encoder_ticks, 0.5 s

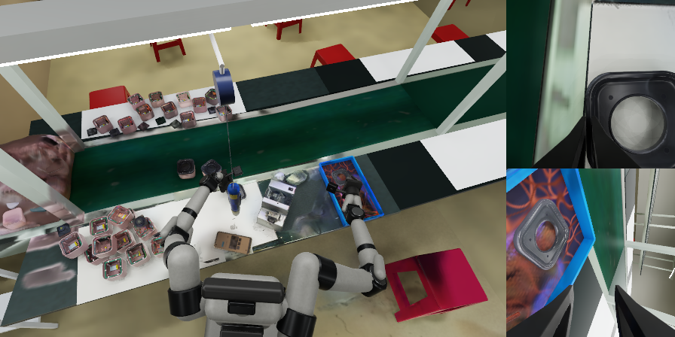R joints -14 60 -21 -88 -27 9 -4, 589 -438 155, 91 -11 -41, 41 -4 91, 35. L joints -26 19 -27 -75 -15 33 -57, 569 120 40, 22 -45 -86, -89 -45 0, 5. Camera -82 -20 1304, 51 3 -86, 8 -100 2
1887,2731,1812,1048,1743,2155,2002,35,1750,2268,1746,1192,1877,2425,1397,5

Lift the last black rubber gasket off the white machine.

1887,2731,1812,1048,1743,2155,2002,36,1804,2427,1760,1064,1984,2336,1322,0
